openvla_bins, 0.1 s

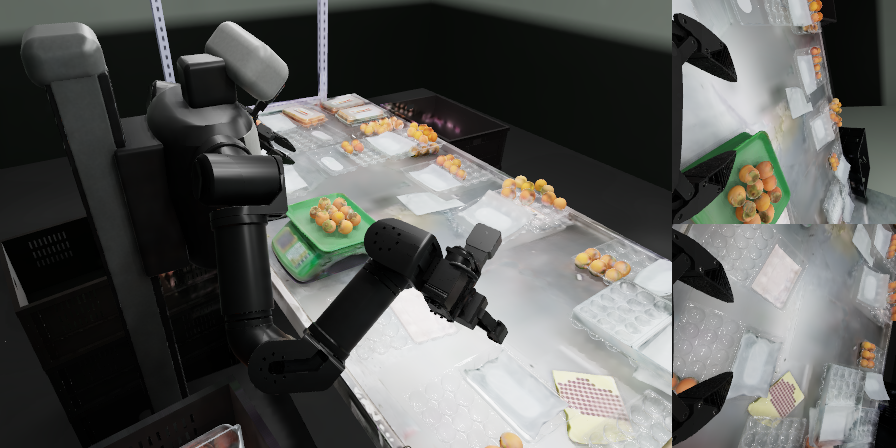R 267 203 951, 38 46 80, 75 36 -56, 92. L -132 -220 1613, 82 46 33, 4 54 -84, 92. Camera 919, 0 -84 -54

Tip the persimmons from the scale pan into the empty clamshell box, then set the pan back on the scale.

120 123 138 126 126 117 237 128 130 127 138 137 131 236
